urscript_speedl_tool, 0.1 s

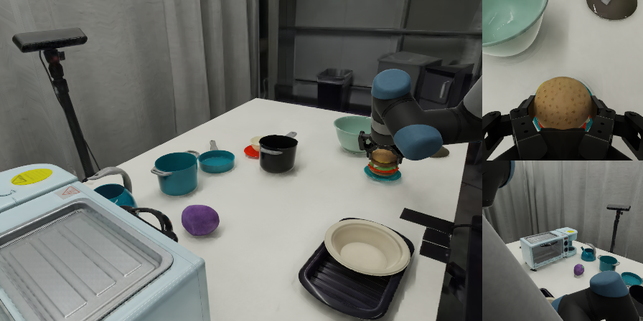R 391 432 830, 27 85 46, 87 -1 -50, 63. Camera 491, -1 46 89, 100 3 0

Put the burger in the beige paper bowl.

speedl(in_tool([-0.176, 0.031, -0.155, -0.26, -0.01, 0.42]), a=5)
rq_move(120)
